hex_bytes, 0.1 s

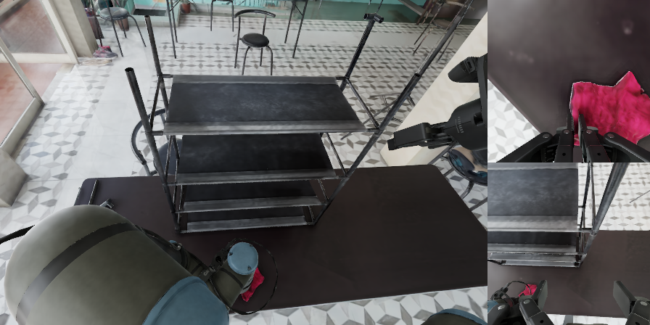R 363 326 341, -8 86 50, 99 2 13, 87. L 49 911 195, -1 100 0, 56 0 83, 9. Camera 947, 6 77 64, 100 -8 0

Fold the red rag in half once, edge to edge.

8008008008008008000097F98367797FF800824FFF
